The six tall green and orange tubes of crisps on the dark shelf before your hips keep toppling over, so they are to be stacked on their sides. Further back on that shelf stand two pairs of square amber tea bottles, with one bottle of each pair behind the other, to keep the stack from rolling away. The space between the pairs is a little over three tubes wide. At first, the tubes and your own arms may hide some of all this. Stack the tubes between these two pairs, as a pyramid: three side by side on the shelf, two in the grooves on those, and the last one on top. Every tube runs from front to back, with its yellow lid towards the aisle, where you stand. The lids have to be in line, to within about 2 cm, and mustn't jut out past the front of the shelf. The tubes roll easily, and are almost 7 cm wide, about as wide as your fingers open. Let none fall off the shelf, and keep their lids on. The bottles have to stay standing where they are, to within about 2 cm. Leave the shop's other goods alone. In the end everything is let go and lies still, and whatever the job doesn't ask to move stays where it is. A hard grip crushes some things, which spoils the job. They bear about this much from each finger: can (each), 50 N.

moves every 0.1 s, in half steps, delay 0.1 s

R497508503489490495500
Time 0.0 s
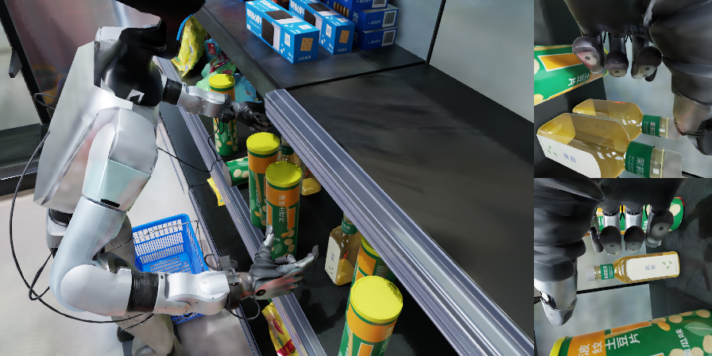C539 R506638367529481594407469522065e437617331 L503636463553511416573545551065e424604461

R496514507478482491500
R493528510461468484500
R490534514452458479500
R485542514445450475500
R483544514444444472500
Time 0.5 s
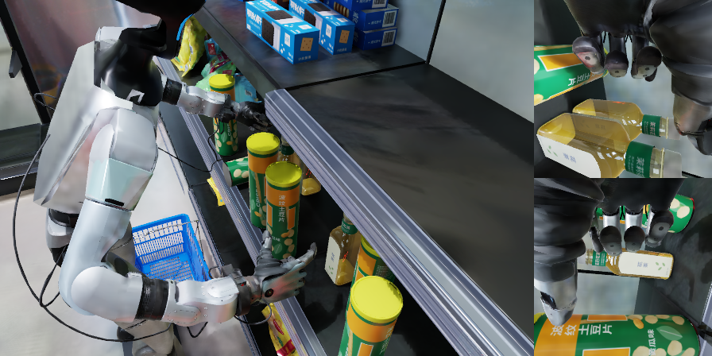C539 R505643368508502600402483508065e443617329 L503636463553511416573545551065e424604461

R487542523448442472500
R493542531452440471500
R506532550465452479500
R516526563473462486500
R517518562483476495500
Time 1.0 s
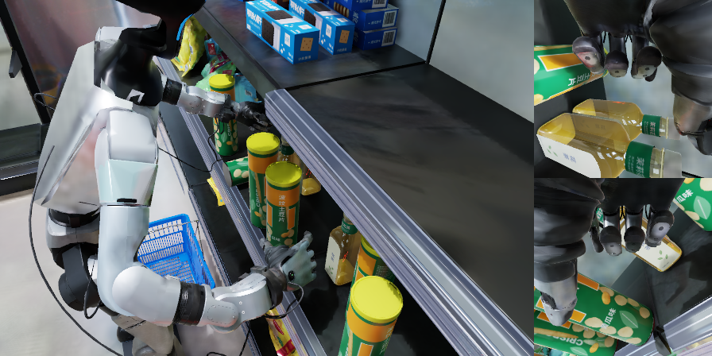C539 R506650374472537589405501470065e455618330 L503636463553511416573545551065e424604461

R517514549486486498500
R508508528492494500500
R505502512
R503498503
R506494502
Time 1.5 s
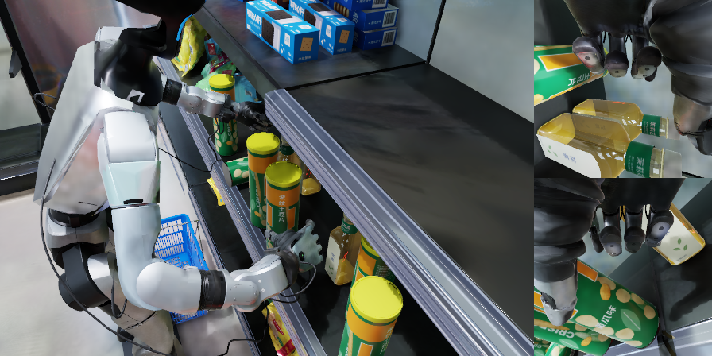C539 R508652381465544582408499461065e461620333 L503636463553511416573545551065e424604461

R506494502
R506494502
R506494502
R504496501
R504496501
R502498501
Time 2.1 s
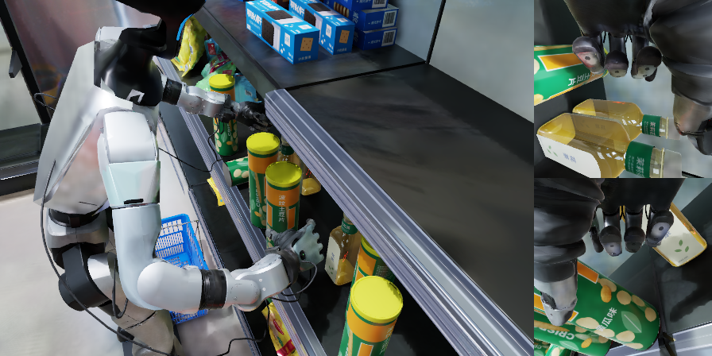C539 R509652382465544583408500461065e461620334 L503636463553511416573545551065e424604461

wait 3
R495500515
R489500530
R484500539
R482504540
R483504535
R482506530
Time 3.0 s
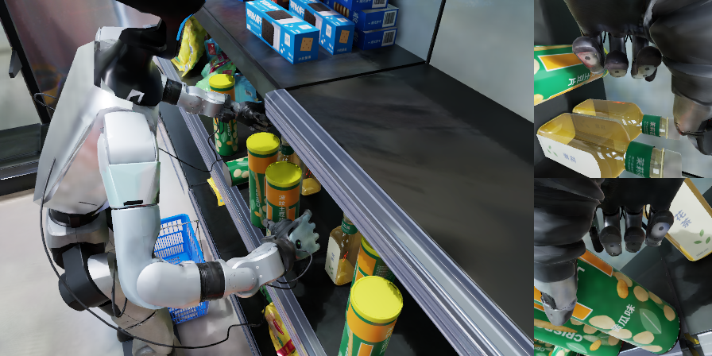C539 R507651389466543583408501462065e460622335 L503636463553511416573545551065e424604461

R488506517
R493506508
R496506501
R496504501
R495504503498498499475
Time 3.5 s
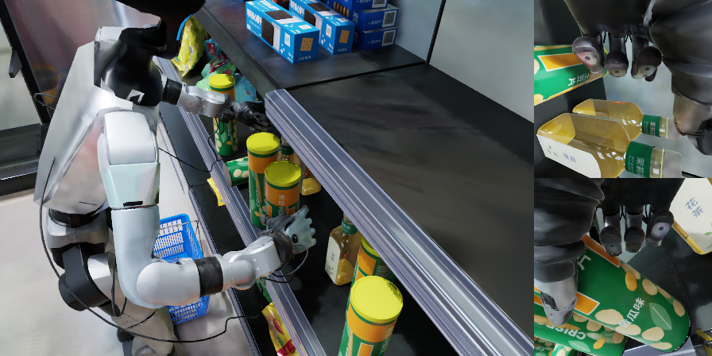C539 R506651391466544583408501462065e459623336 L503636463553511416573545551065e424604461

R496504501498498499475
R496504501498498499483
R496502501498500499483
R496502501500500500483
hold
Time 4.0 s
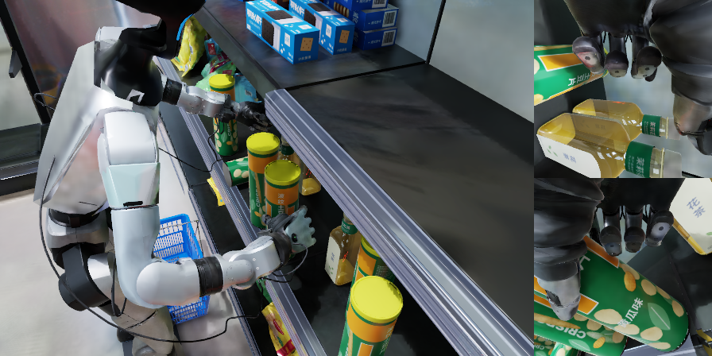C539 R506651391466544583408501462060e459623336 L503636463553511416573545551065e424604461

hold
hold
hold
R499486498499498498490
R498468493498498493490
R491458487495492474490
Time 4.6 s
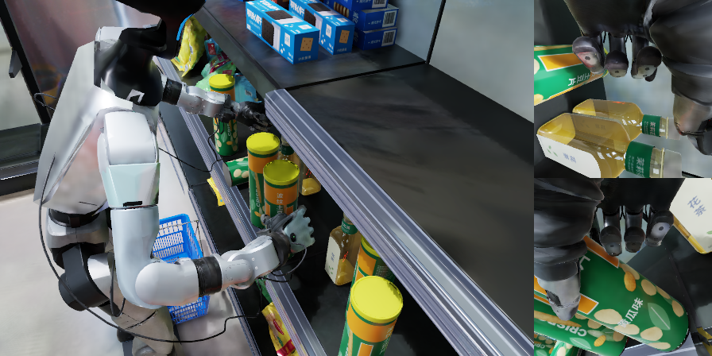C539 R505651391465545582408501461060e458622335 L503636463553511416573545551065e424604461

R493448483497488453490
R487456488494474429490
R480466492491464418490
R474480496492452416490
R471490498491444420490
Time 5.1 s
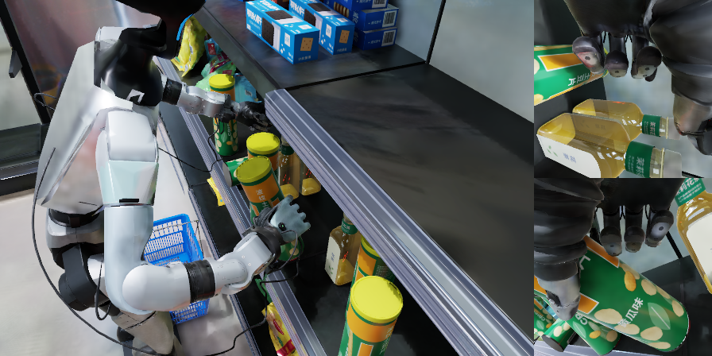C539 R502646388473563573422531445060e458618331 L503636463553511416573545551065e424604461

R473492498490436428490
R475490494489430434490
R480488492485426445490
R480488490481422452490
R485482489474422463490
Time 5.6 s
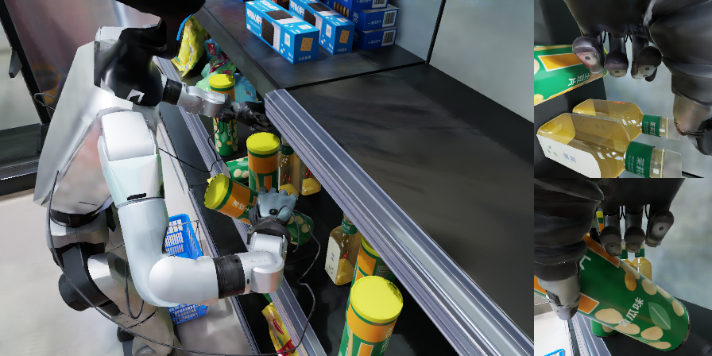C539 R501643388479583553483550415060e469615332 L503636463553511416573545551065e424604461

R487480488466422467490
R490478491457428468490
R494482492449432468490e576440538
R504498499443444460490e566440539
R513510506443454453490
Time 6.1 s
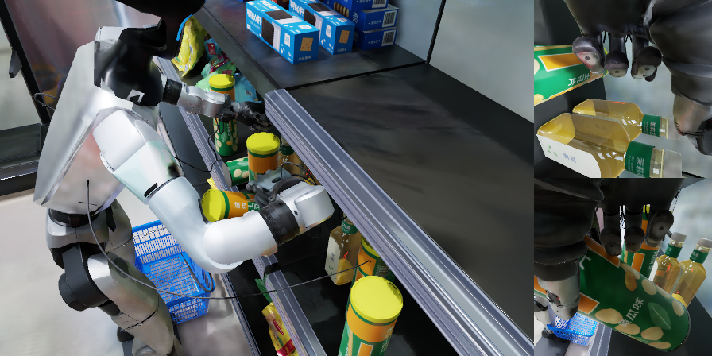C539 R503637389489599512544516412060e486607341 L503636463553511416573545551065e424604461

R538536518450470443490
R567546529460480433490
R598558536471494431490
R621556541482504430490e517496549
R621552537493510441490e513490539
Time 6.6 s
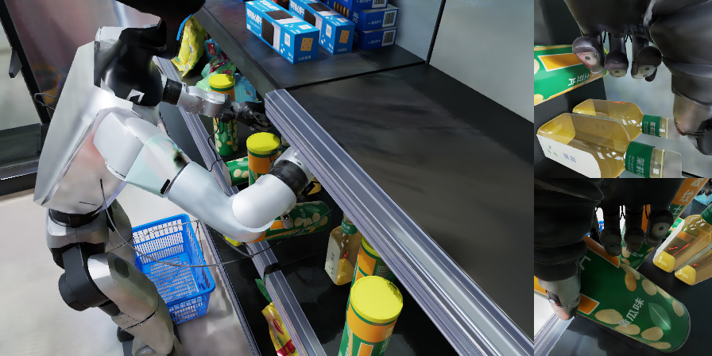C539 R512646395532592479557464426060e493604352 L503636463553511416573545551065e424604461

R612548530498514451490
R583540523502512467490
R574524516502512471490
R550508507504508480490
R530496505503504489490e507486504
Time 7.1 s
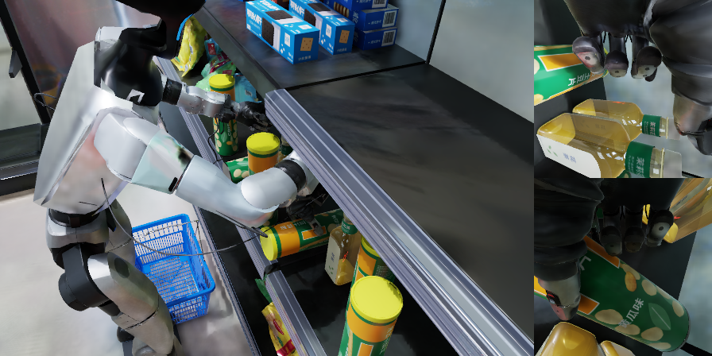C539 R529656399554579472539447425060e495605360 L503636463553511416573545551065e424604461

R517486505504500495490e508484500
R514484508
R514484508505502497490
R514482510506502495490
R512484510506502495490
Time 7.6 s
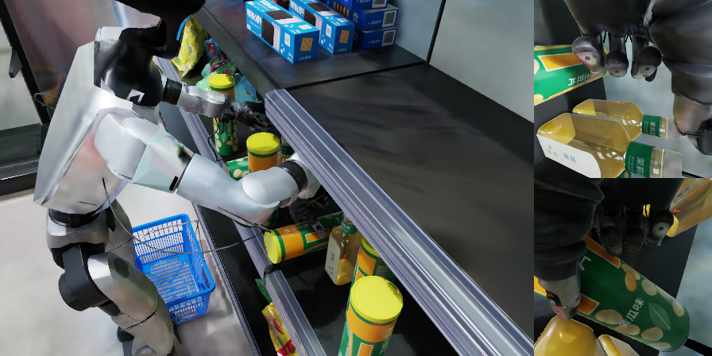C539 R530657399556578472538446425060e495604360 L503636463553511416573545551065e424604461

R510488507
R505492504
R504496501
hold
hold
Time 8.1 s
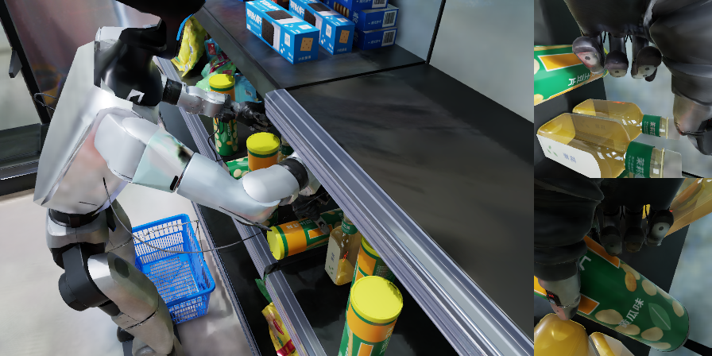C539 R531655400557578473536447423060e495603360 L503636463553511416573545551065e424604461

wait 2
R507514498
R515526498
R520534498499498498490
R518534495
R516528494
R512526493
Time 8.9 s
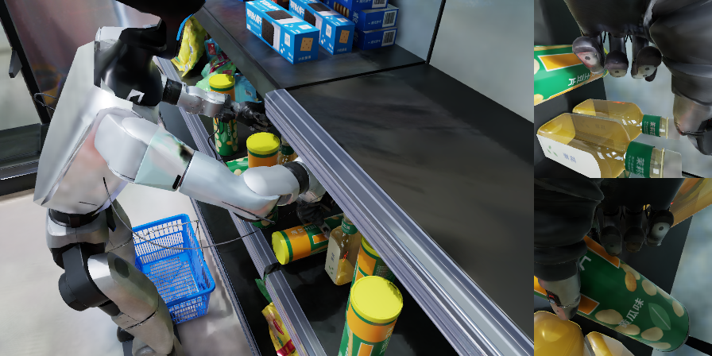C539 R534660400557578474536448423060e495604363 L503636463553511416573545551065e424604461

R509518492
R504510493
R501504496499500498514
R499502498499498498508
R498502499498498499506
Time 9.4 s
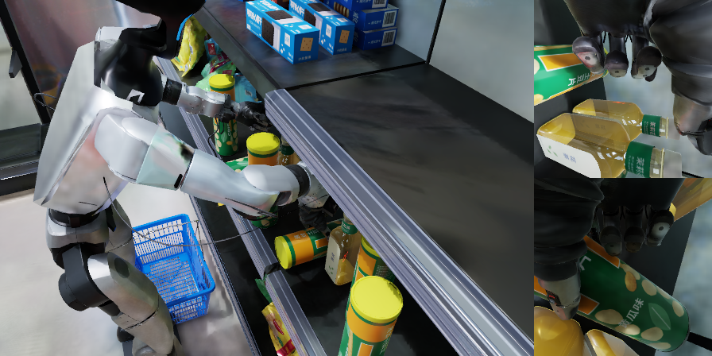C539 R536662400558577474535448423061e495604365 L503636463553511416573545551065e424604461

R497504497
R497506495
R497504495
hold
hold
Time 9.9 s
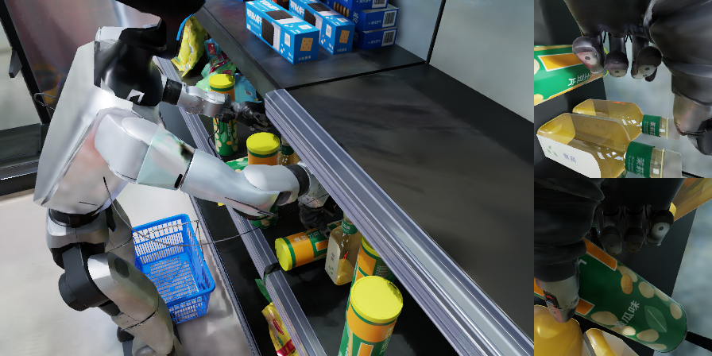C539 R536662400558577473536447423062e495604365 L503636463553511416573545551065e424604461

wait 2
R484486504
R470470508
R455458509505504504500
R448454512509506505500
R443448495519518514500e496484436
R438440483527528521500e488482421
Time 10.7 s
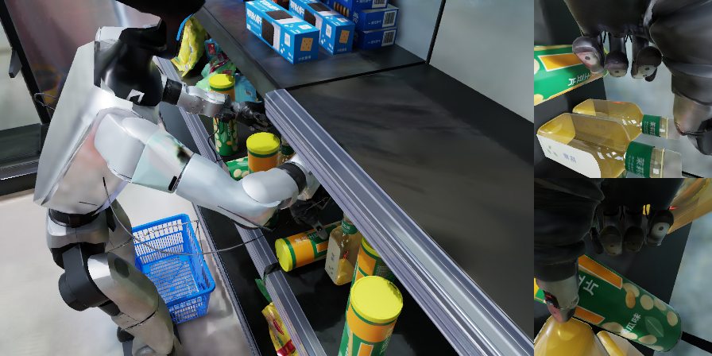C539 R528655398556578472532448421062e494603356 L503636463553511416573545551065e424604461

R444442483538544534500
R452446500547552544500
R474450517551560547500
R486458527553562547500
R493466538552562549500
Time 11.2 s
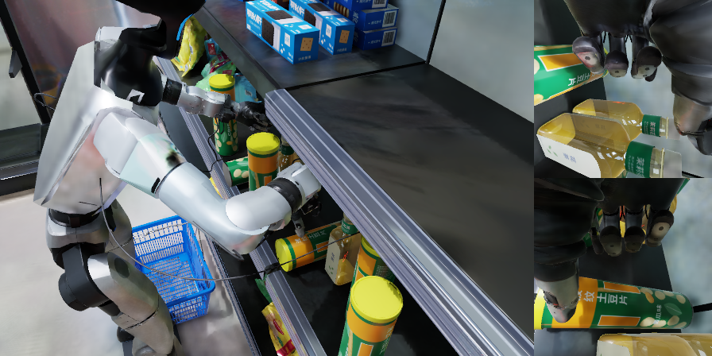C539 R520648393524595480511476404062e491601343 L503636463553511416573545551065e424604461

R499474539549562552500
R500480542548560556500
R497486543549558559500
R496490541548556561500
R496490541548552563500
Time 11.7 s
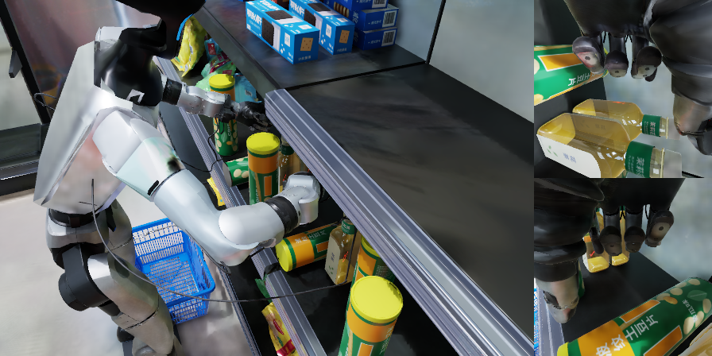C539 R517648399481598512471506404062e488605342 L503636463553511416573545551065e424604461

R495492538543546565500
R492498533540538568500
R488502526530526566500
R486504519523516561500
R487502515517508549500
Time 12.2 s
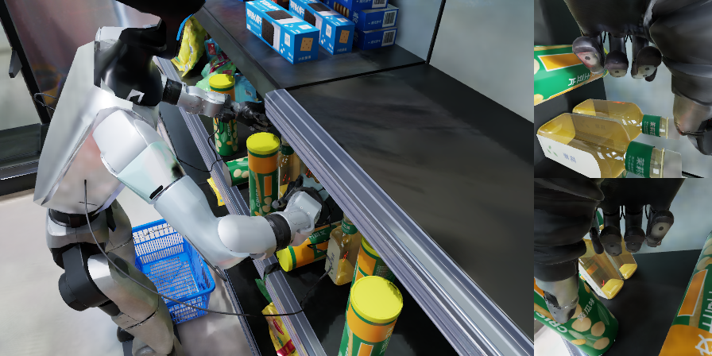C539 R512650407447572544442508419062e486612346 L503636463553511416573545551065e424604461

R490504514513504539500
R494500506508502523500
R499496502505502512500
R502494501
R501496502
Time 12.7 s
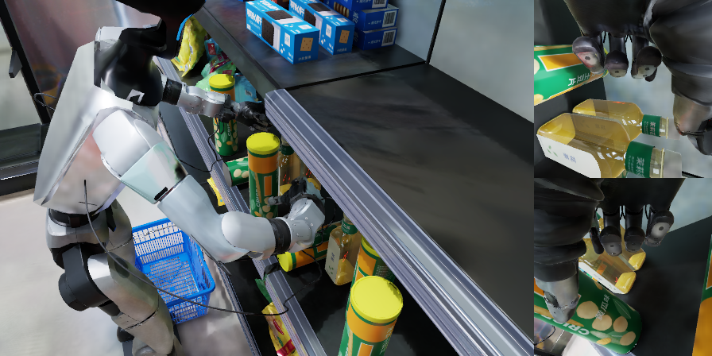C539 R509652409434557550439500420062e486614351 L503636463553511416573545551065e424604461

R501494502
R499494502
R499494502
hold
hold
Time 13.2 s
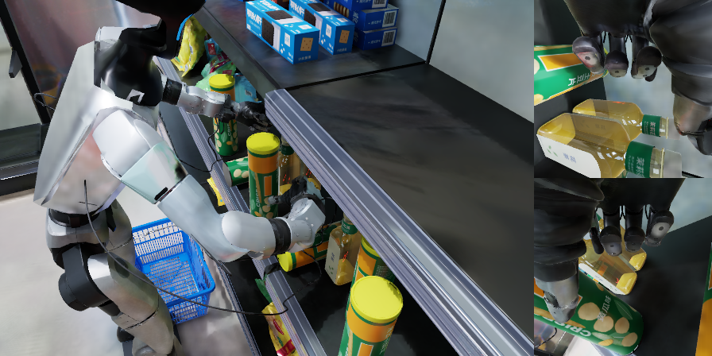C539 R509651409434556550439500420062e486615351 L503636463553511416573545551065e424604461

hold
hold
R489502507
R479502515498498499500
R470504522
R468506522
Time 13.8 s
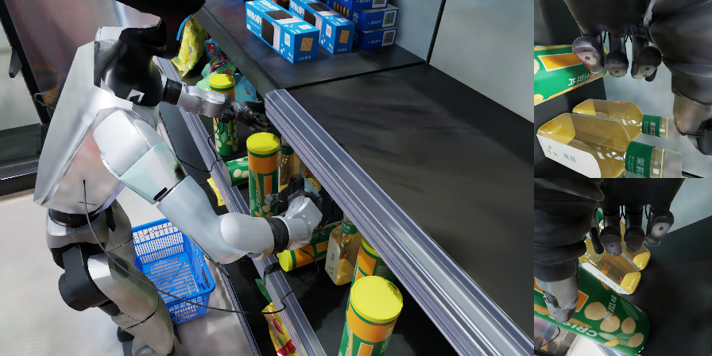C539 R507651411434555550440500420063e485615350 L503636463553511416573545551065e424604461

R466506523
R465504525
R468504522
R471504519
R482504511
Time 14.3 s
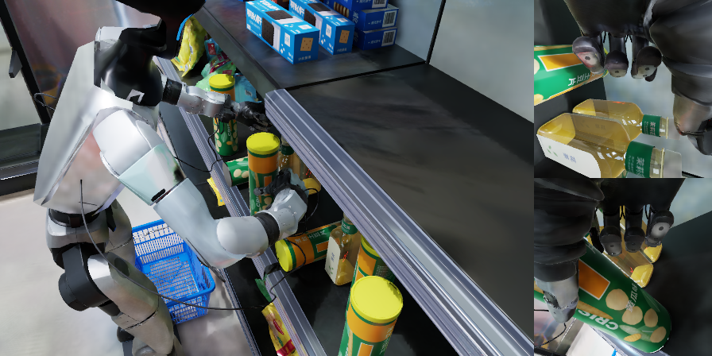C539 R501651416433555550440500420063e484616349 L503636463553511416573545551065e424604461

R490504505
R496506501
R496506501
R496506501499500498477
R496506501499500498477
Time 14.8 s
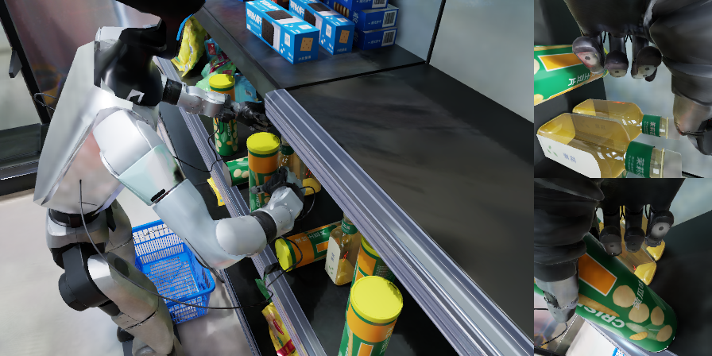C539 R499651417434556550440500420061e483616349 L503636463553511416573545551065e424604461

R496504501498500499482
R498504499500500500482
R498504499500500500482
R498504499
hold
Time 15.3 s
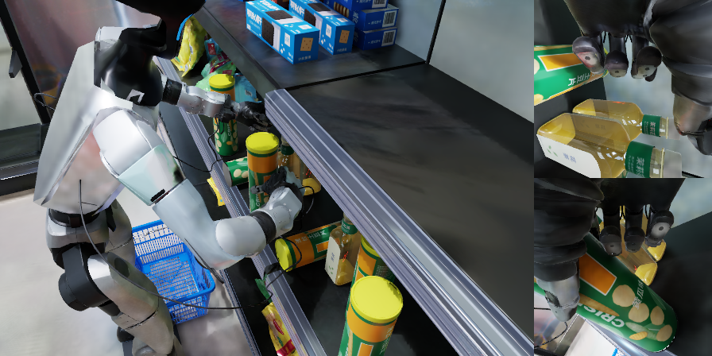C539 R499651417434556550440501420061e483616348 L503636463553511416573545551065e424604461

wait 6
R499486498497498497490
R499468496497496495490
R497454491494484479490
R498444491496476465490
R504452493492464443490
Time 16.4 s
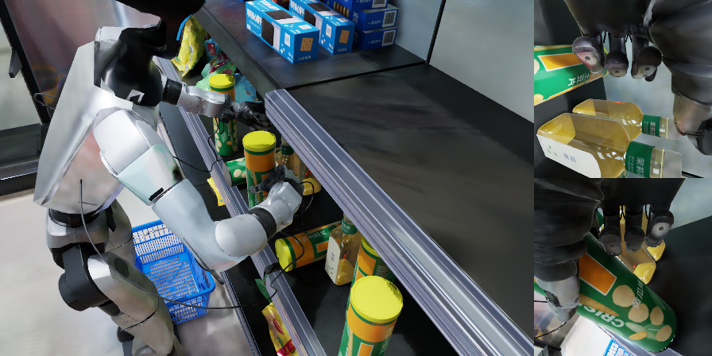C539 R499648415436563544444500417061e484614346 L503636463553511416573545551065e424604461

R506470495487456431490
R511484497485450424490
R516494496483448424490
R523500494481448423490
R527504494479448425490
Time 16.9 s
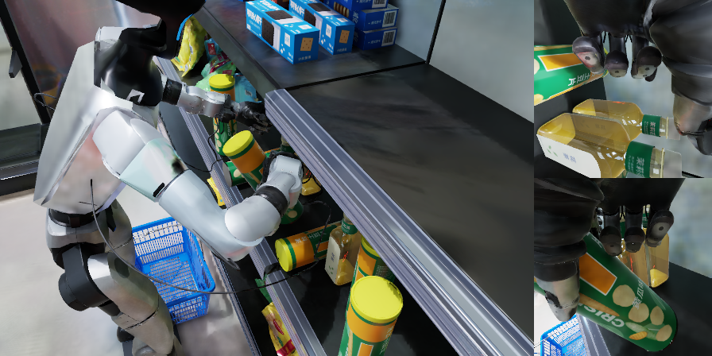C539 R503642414466593517478510403061e489608347 L503636463553511416573545551065e424604461

R531506493478446427490
R536506492478444428490
R546512493475444430490
R555516492473446431490
R568524496468450432490
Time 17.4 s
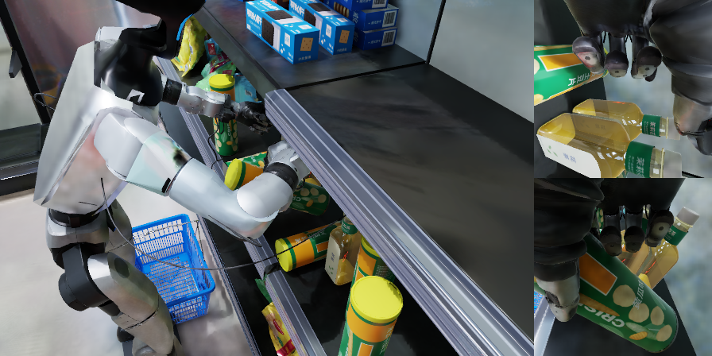C539 R511643414518598496523491403061e494603353 L503636463553511416573545551065e424604461

R578532498466454433490
R583544502465468441490
R581550502468476448490
R570546498475488459490
R559538499483494468490
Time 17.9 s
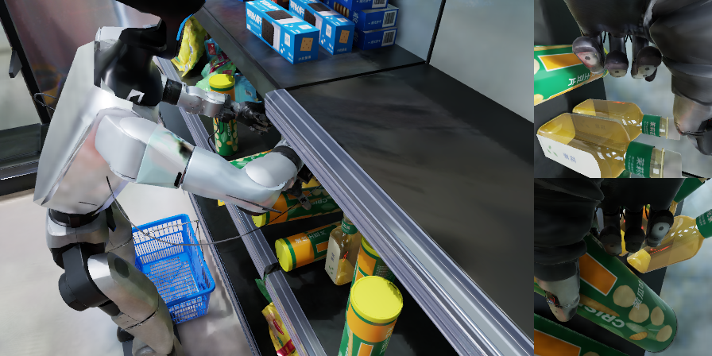C539 R523652416558580485540455420061e496601364 L503636463553511416573545551065e424604461

R540516500491500481490
R528502496497502489490
R516492501
R511490505
R511490503
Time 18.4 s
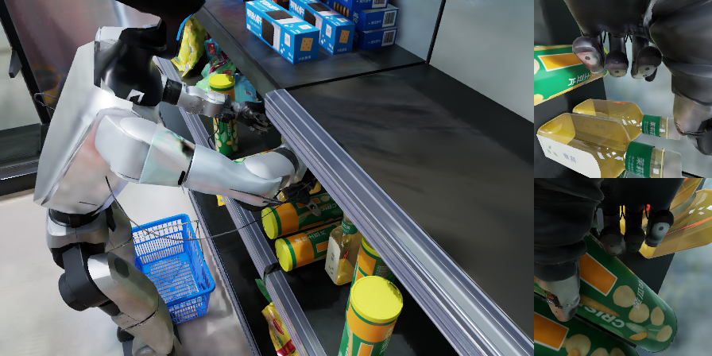C539 R528656416566573482537447424061e496602369 L503636463553511416573545551065e424604461

R510488503
R510490503
R507490504
R505492504
R503494503
hold
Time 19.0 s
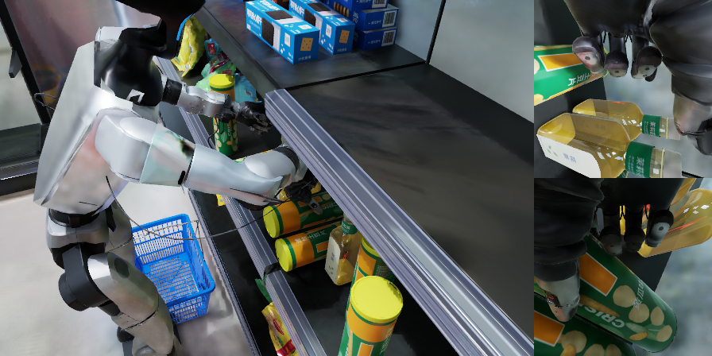C539 R529655416567572482536447423061e496602369 L503636463553511416573545551065e424604461

hold
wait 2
R500514500
R502526501501500498490
R504536495
R499538496
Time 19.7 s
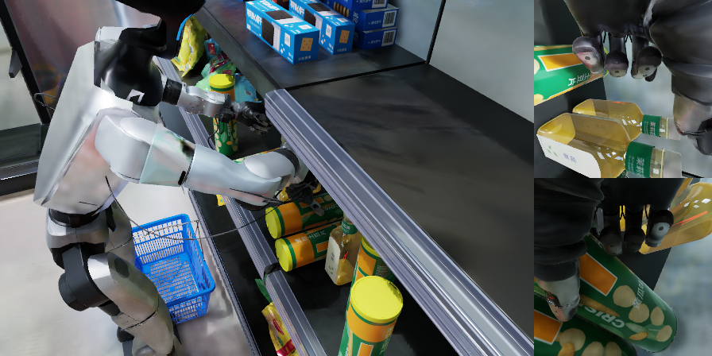C539 R530657416568571482535447422061e495603370 L503636463553511416573545551065e424604461

R499532496e498500514
R499526496e500496515
R497518495
R497514497
R499508498498500499514
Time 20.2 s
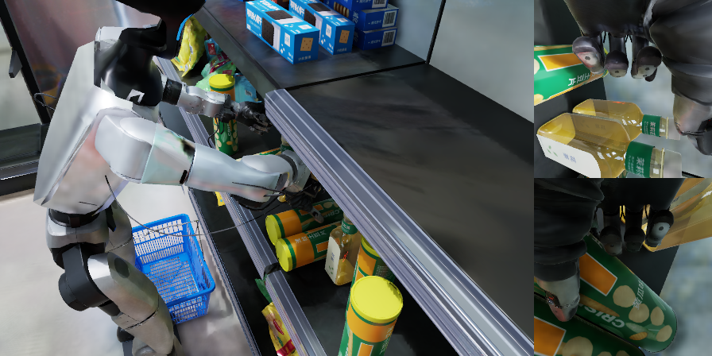C539 R530662416568571482534447423061e495603372 L503636463553511416573545551065e424604461

R499504498498500499507
R497504497498500499505
R495506496
R495506496
R497506495
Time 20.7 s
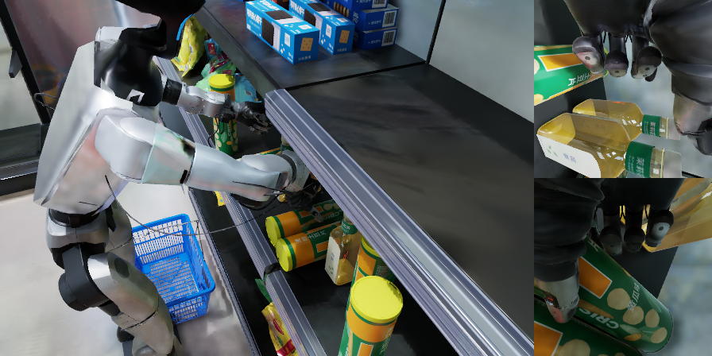C539 R530662416569570482534447423062e495603372 L503636463553511416573545551065e424604461

R499504496
R499504498
R499504498
hold
hold
